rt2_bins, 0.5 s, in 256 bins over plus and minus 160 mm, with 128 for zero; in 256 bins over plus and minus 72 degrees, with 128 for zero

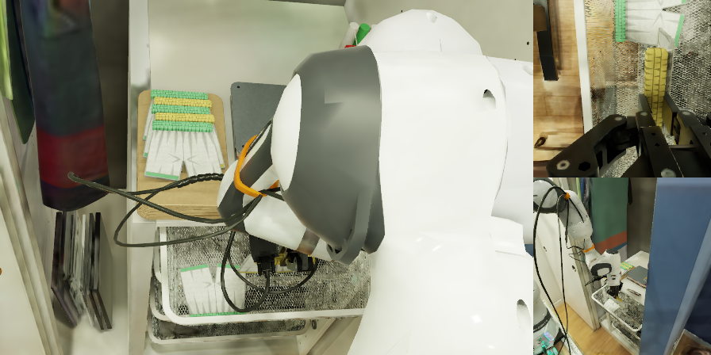R 426 -73 9, -1 1 -100, 100 4 -1, 17. Camera -10 184 885, 55 -22 -81, -9 -98 20

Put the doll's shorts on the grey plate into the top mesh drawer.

0 128 128 127 128 128 128 255
